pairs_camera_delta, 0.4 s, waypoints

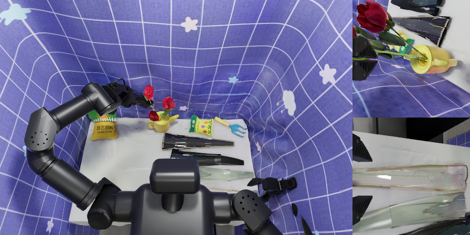R 378 378 1094, -48 43 76, 2 -87 50, 62. L -135 -75 1125, 66 14 74, -33 -83 45, 3. Camera 1235, 1 -50 -87

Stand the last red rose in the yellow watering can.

R: position x=+0 y=+0 z=+0 rotation rx=-0.1 ry=+0.0 rz=-0.1 grip=+1 | L: position x=+17 y=+3 z=+1 rotation rx=+1.9 ry=+1.9 rz=+4.3 grip=-3
